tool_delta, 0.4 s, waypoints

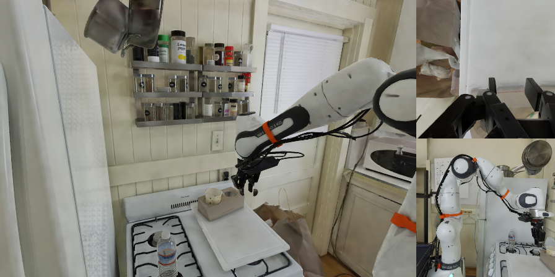R 170 420 794, 7 99 13, -89 12 -43, 39. Camera 659, 0 23 97, 100 -1 0

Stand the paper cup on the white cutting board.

R370571506488503512501
